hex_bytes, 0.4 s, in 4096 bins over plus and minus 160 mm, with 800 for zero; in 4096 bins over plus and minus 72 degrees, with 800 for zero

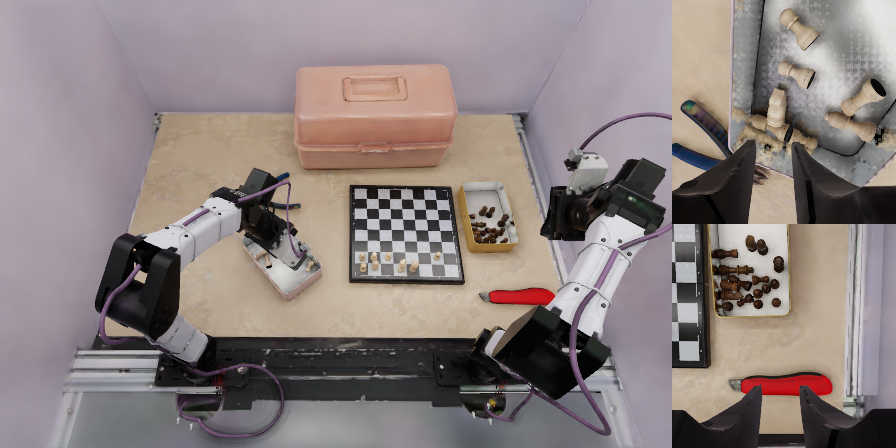R 442 731 399, 0 82 57, 100 0 1, 28. L -153 887 471, 31 94 16, -59 32 -75, 27. Camera 956, 0 87 49, 100 0 0

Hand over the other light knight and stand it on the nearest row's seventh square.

800800800800800800AD27A380D8F97FA8017FFB48
